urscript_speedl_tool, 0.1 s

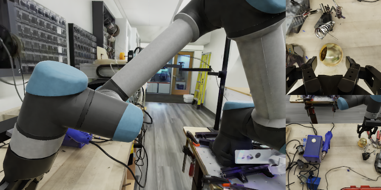R -248 282 241, -42 91 6, 14 0 99, 61. Camera 362, 1 19 98, 100 -4 0

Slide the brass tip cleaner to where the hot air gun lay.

speedl(in_tool([-0.016, -0.003, 0.132, 0.00, 0.00, 0.00]), a=5)
rq_move(1)
